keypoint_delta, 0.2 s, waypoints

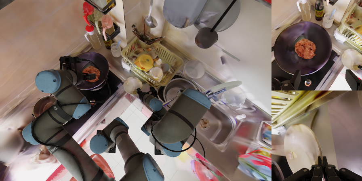R 17 1054 303, -35 79 51, 46 62 -64, 4. L -284 669 291, 2 88 47, 100 -1 -2, 88. Camera 1095, 0 96 29, 100 0 0

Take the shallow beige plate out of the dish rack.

R501502502501503497497497503
